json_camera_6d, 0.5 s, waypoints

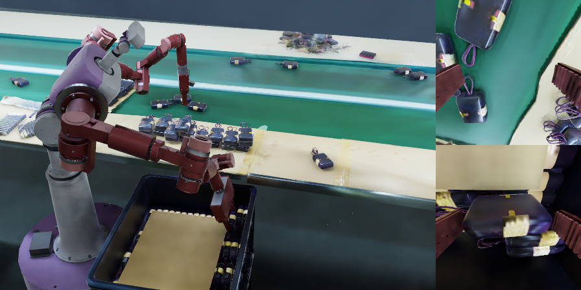R 52 293 1895, 29 76 59, 19 -64 74, 92. L -163 -228 2281, 1 83 56, 13 56 -82, 92. Camera 1173, 0 -83 -56
{"right": {"position": [0.052, 0.293, 1.895], "rotation": [-0.938, 0.101, 0.332, 0.192, -0.645, 0.740], "gripper": 0.092}, "left": {"position": [-0.163, -0.228, 2.281], "rotation": [0.991, -0.080, 0.104, 0.131, 0.556, -0.821], "gripper": 0.092}}

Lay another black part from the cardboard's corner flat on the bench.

{"right": {"position": [0.052, 0.300, 1.899], "rotation": [-0.848, 0.307, 0.432, 0.197, -0.576, 0.794], "gripper": 0.092}, "left": {"position": [-0.163, -0.228, 2.281], "rotation": [0.991, -0.080, 0.104, 0.131, 0.556, -0.821], "gripper": 0.092}}
